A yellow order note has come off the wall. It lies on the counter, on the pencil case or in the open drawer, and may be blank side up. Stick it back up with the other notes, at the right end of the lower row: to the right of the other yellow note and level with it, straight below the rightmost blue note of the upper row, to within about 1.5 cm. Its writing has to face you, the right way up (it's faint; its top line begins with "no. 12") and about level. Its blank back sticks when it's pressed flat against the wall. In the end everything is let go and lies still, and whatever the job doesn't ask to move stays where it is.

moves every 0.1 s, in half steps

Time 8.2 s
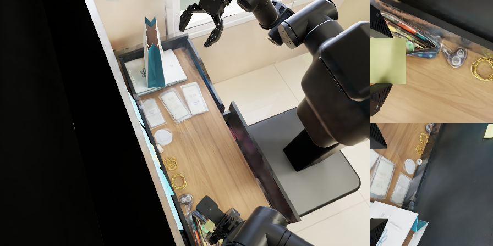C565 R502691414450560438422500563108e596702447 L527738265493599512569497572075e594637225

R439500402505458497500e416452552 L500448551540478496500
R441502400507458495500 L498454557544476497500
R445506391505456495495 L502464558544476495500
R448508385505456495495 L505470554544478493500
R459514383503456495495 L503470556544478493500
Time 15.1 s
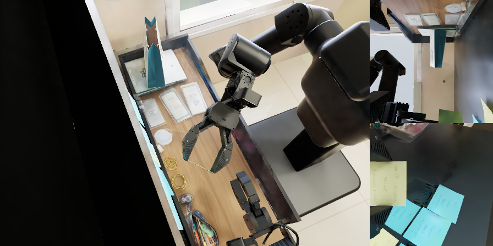C565 R506670293454524415415461535075e546704408 L536702302465500594500400500097e624660214

R484534489511516545500
R482526498507516546500
R473532543495520532500
R467522581480520518500
R465524609472520498500
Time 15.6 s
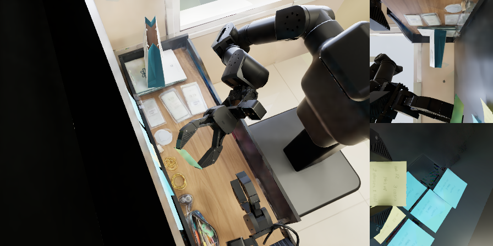C565 R498672303435501424437443554075e552701428 L536702301465500594500400500097e625660214

R465520619464518484500
R463510611462522478500
R461514600464526474500e603530523
R466502577464528474500e586546479
R469496563467532473500
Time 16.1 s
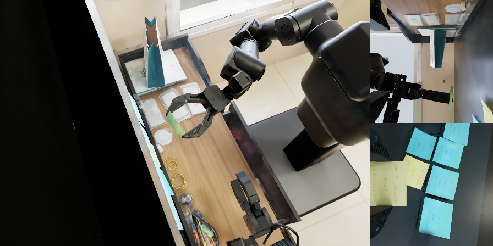C565 R489673327419493442445478580075e574707436 L536702301465500594500400500097e625660214

R467482542471534474500
R464472527473536474500
R454462503479526483500
R445462480488514491500
R447478481495506497500
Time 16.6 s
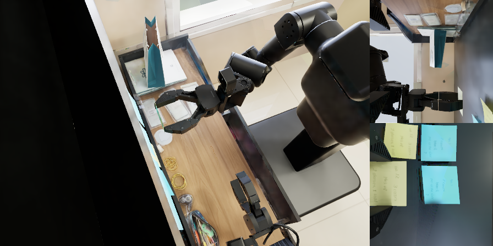C565 R477669330407500463463499593075e572716413 L536702301465500594500400500097e625660214

R458482485
R479494494
R493496496e487496501
R498498498e491496504
hold
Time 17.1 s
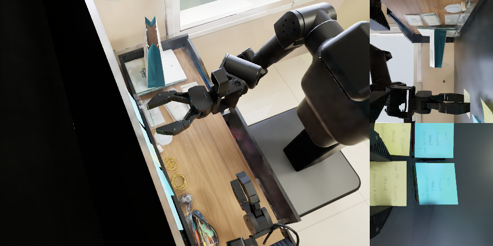C565 R473668329407500463463500593075e568716410 L536702301465500594500400500097e625660214

hold
hold
R493496496
R485496493
R474498488
R466498487
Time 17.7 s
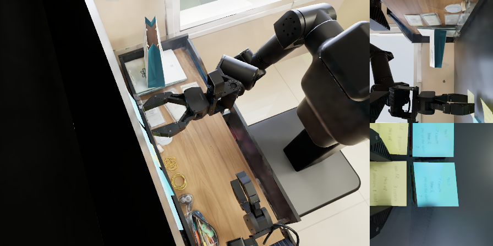C565 R469667327407500463463500593075e566715409 L536702301465500594500400500097e625660214

R471498490e470488498
R479496494e474488505
R486498497
R490498498
R492498498
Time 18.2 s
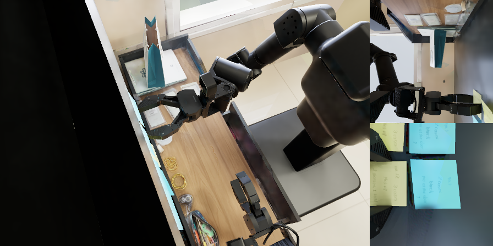C565 R465667326407500463463500593075e561713408 L536702301465500594500400500097e625660214

R494498499
hold
Re491494506
R498498500500500500514e491494506
R498498500502500500511
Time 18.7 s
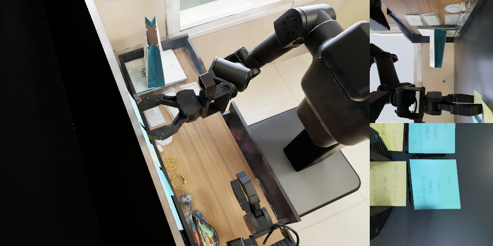C565 R465667326407500463463500593080e560713409 L536702301465500594500400500097e625660214

R498500500500500500508
hold
hold
hold
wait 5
R504500503
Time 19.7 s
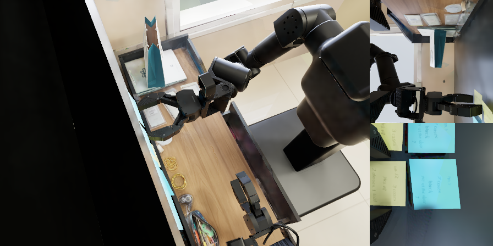C565 R465667326407500463463500593085e561713409 L536702301465500594500400500097e625660214

R507500504
R523498509
R536500514
R553500519500500500512
R565500524502500500512
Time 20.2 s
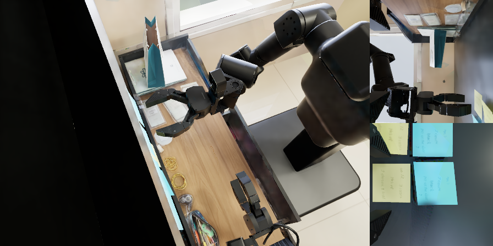C565 R473667329407500464464500593090e565714412 L536702301465500594500400500097e625660214

R559500520500500500510
R548500516
R525502507
R510500502
hold
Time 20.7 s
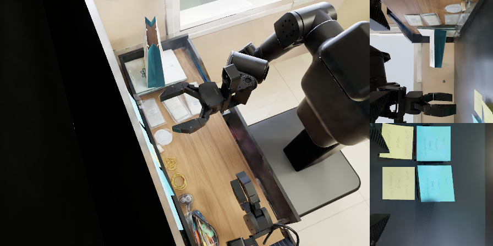C565 R481667332407500464464501593098e570715416 L536702301465500594500400500097e625660214

hold
hold
hold
hold
hold
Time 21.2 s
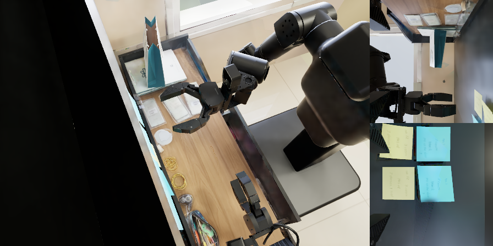C565 R481667332407500464464501593098e570715416 L536702301465500594500400500097e625660214

hold
hold
hold
hold
hold
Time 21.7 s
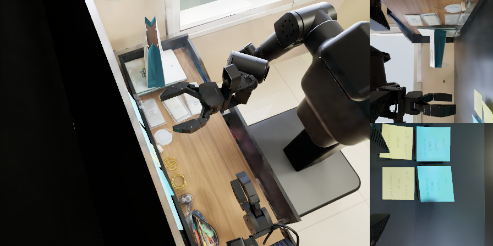C565 R481667332407500464464501593098e570715416 L536702301465500594500400500097e625660214

done
